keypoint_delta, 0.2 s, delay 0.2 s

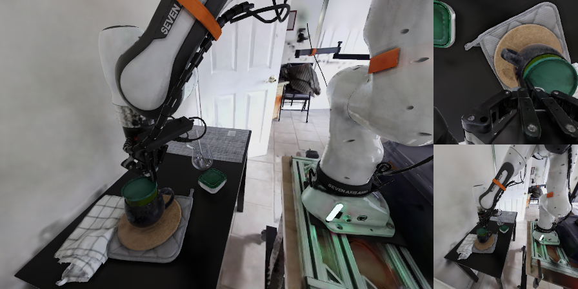R -199 320 343, -7 100 -4, -52 -7 -85, 2. Camera 479, -2 54 84, 100 4 0

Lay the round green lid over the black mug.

R507515496491499498496500506
